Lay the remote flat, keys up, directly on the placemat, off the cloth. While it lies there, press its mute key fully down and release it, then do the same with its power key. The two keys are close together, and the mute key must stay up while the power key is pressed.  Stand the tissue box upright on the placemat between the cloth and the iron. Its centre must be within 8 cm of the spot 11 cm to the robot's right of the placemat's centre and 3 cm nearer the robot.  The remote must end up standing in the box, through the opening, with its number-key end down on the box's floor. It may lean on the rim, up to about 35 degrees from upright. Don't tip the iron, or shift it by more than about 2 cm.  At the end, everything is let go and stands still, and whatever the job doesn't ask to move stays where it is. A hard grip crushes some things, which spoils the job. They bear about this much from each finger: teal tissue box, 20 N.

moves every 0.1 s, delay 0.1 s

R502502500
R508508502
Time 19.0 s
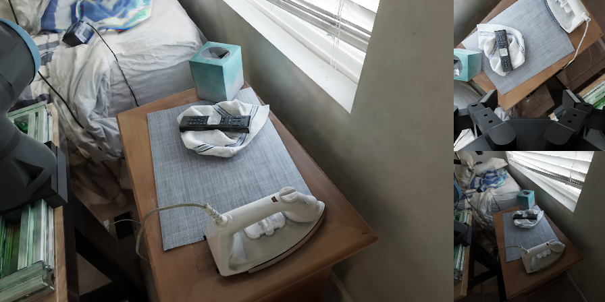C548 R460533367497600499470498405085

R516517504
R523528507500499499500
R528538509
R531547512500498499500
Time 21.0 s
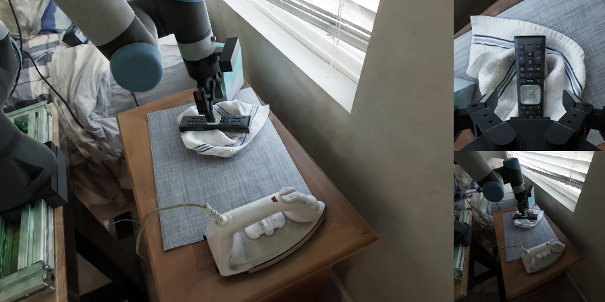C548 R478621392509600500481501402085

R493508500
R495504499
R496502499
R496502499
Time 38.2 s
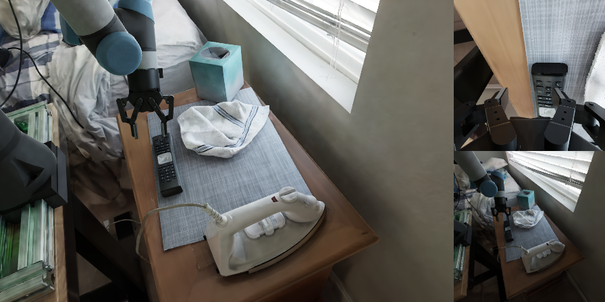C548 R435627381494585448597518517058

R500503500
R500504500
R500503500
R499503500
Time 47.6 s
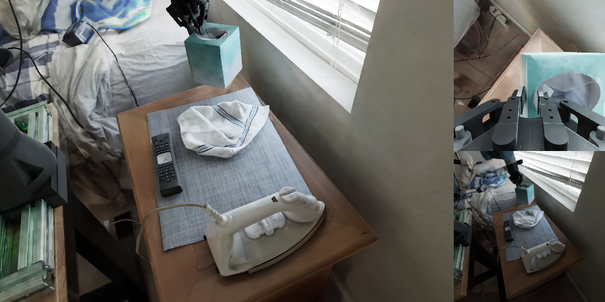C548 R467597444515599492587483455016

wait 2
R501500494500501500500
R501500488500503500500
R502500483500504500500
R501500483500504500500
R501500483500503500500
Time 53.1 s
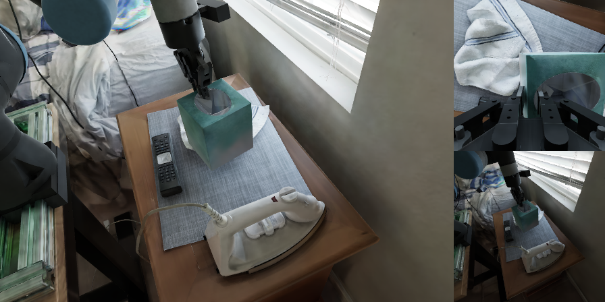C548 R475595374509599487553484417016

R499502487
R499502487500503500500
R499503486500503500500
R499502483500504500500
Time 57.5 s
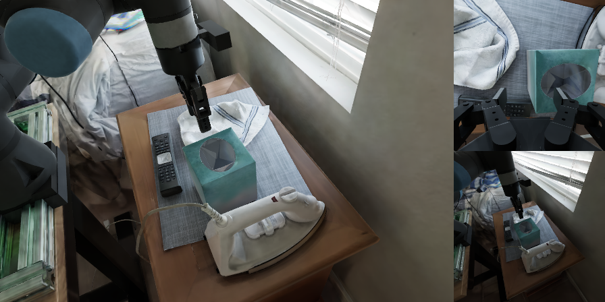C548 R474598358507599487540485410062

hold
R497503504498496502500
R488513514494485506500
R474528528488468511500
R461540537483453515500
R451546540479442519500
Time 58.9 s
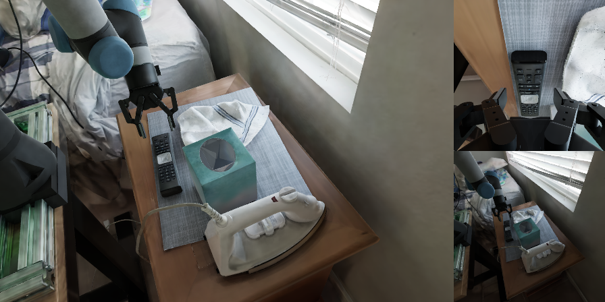C548 R442625380515581444596501527062

hold
R498501499
R498501499
hold
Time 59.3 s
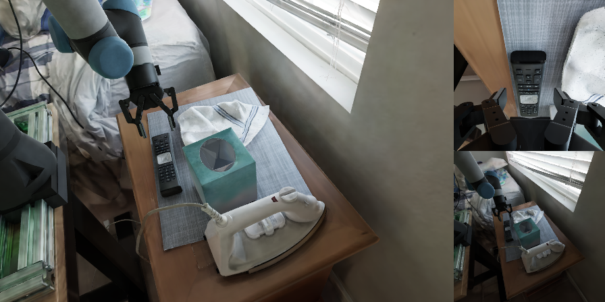C548 R442625380516581444596501528062

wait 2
R499506500
R499512500
R499517500
R500516501
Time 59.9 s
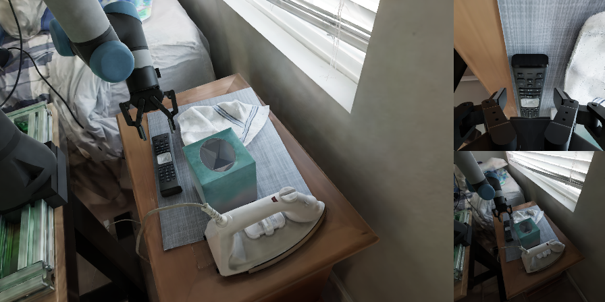C548 R441627380515581444596501528062

R500515501
R500510502
R500508501
R501506502
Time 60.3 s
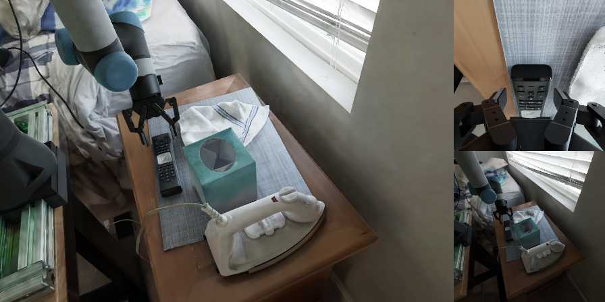C548 R441632380515581444596501528062

R501507501
R501506501
R501505501
R501505501
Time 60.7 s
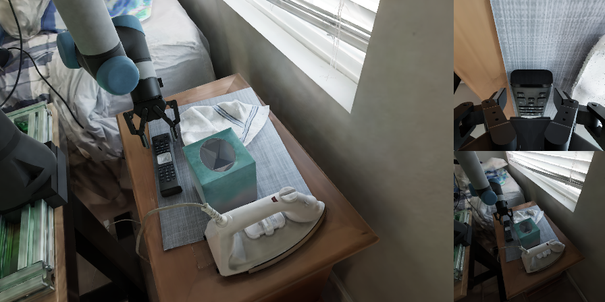C548 R441634380515581444596501528062

R502502501
hold
R502498502500500499460
R501498502500500499460
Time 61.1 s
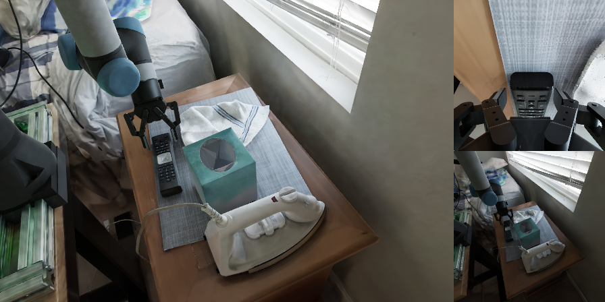C548 R441635380515581444596501528061

R502497501500500499460
R502496501500500500460
R502496501500500500460
R501495501500500500460
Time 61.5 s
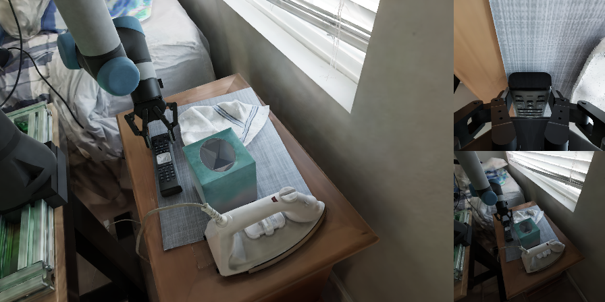C548 R441635380516581444596501528046

R502491501
R502485501
R502482501
R501482500
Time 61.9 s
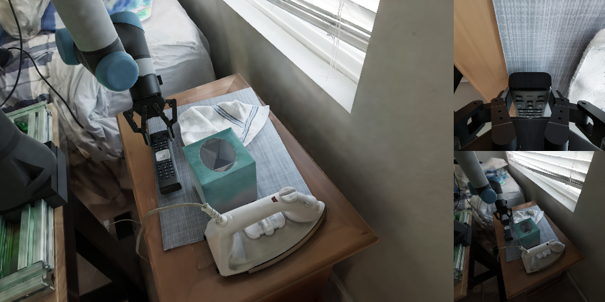C548 R441631380515581444596501528046

R501487500
R501493500
R501498500
hold
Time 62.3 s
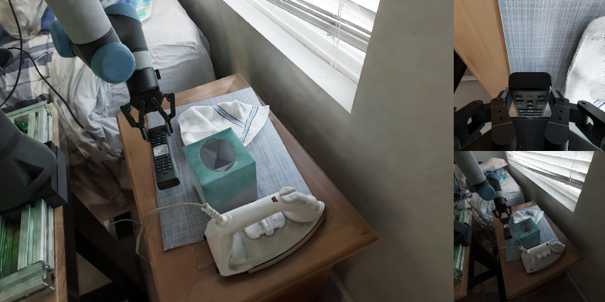C548 R441628380516581444596501528046

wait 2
R503497501503504499490
R511491504509512496490
R522480507519524493490
R535468509528535489490
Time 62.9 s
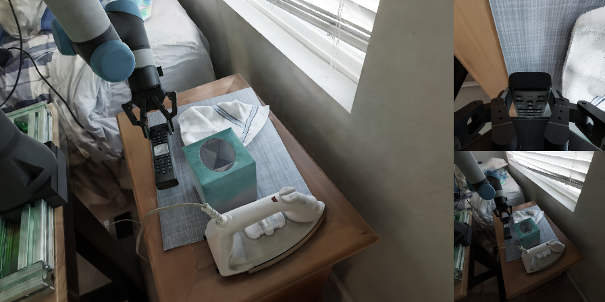C548 R443626381513584448598497520046

R547454508536543486490
R558441505540548482490
R565427499541549480490
R567417491541548478490
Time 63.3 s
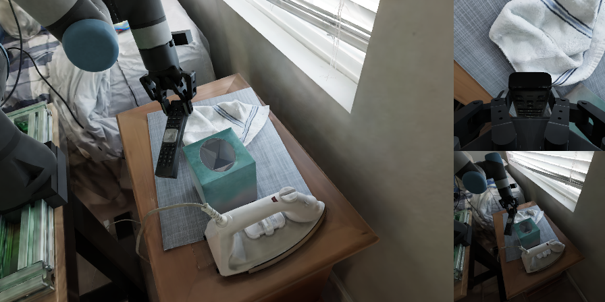C548 R460609383511598483591483463046

R562411482539543478490
R553412476535537478490
R541419475529529480490
R528435479521522484490
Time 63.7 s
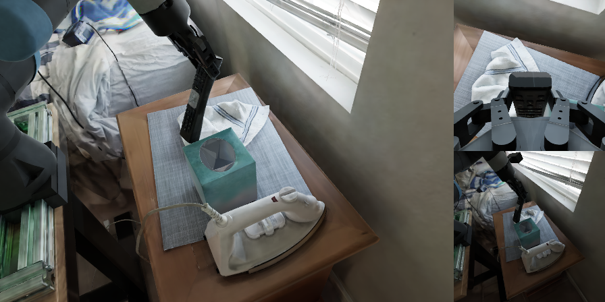C548 R482578377538591517555493417046

R515458486513513489490
R506482494506506495490
R501496498
hold
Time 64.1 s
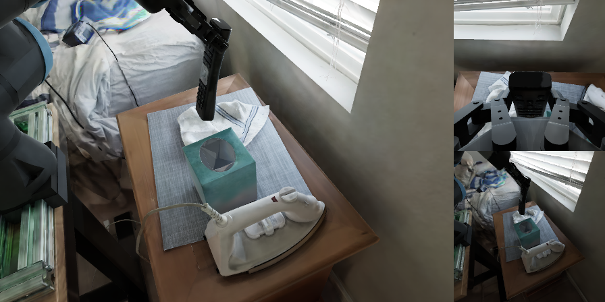C548 R487564372552582524541501409046

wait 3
R502500495
R504500489
R505501484
R505500484
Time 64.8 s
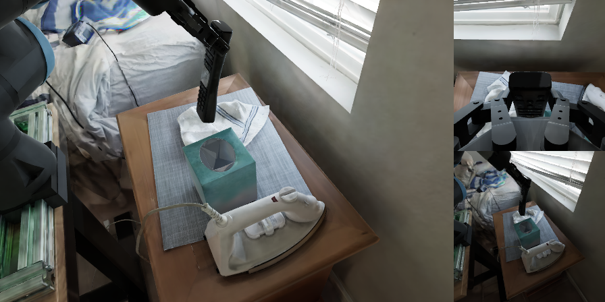C548 R488564370552582524540501409046

R506500484
R506500484
R506500484
R506500484
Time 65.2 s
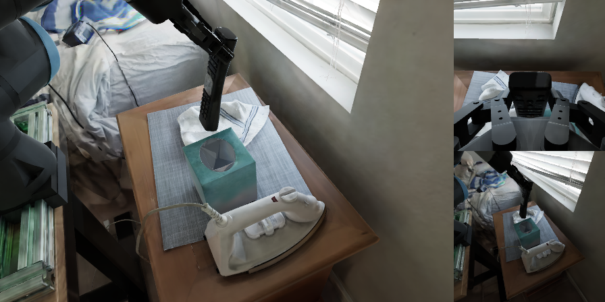C548 R490565364552582524540501409046

R505499488
R505499488
R505499487
R507499484
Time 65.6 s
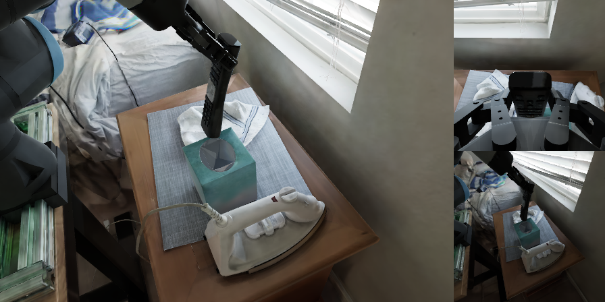C548 R491565360552582524540501409046

R507499483
R507499484
R506500483
R506499486
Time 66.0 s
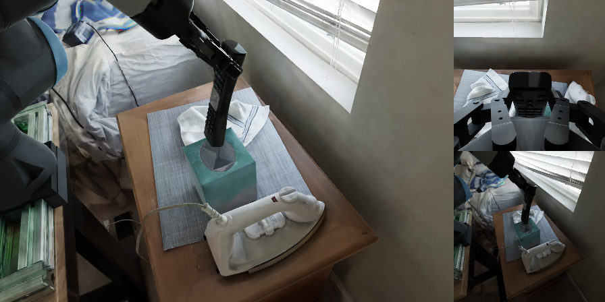C548 R493565354552582524540501409046

R505502487
R504504489
R501510491
R499513495
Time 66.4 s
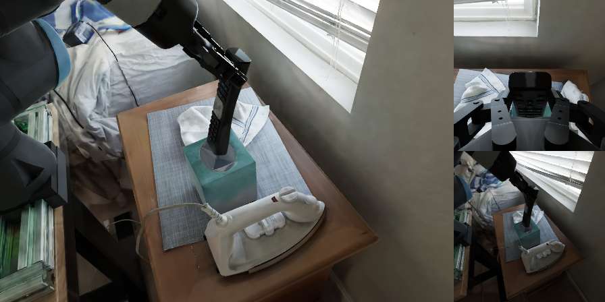C548 R494567350552582524540501409046

R498516497
R499512498
R498512498
R497513499
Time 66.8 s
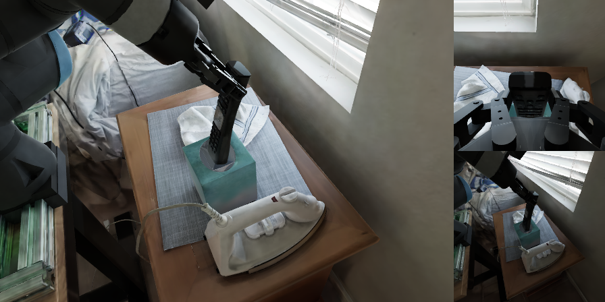C548 R494571348552582524540501409046

R496517498
R496517498
R497517498
R497516499
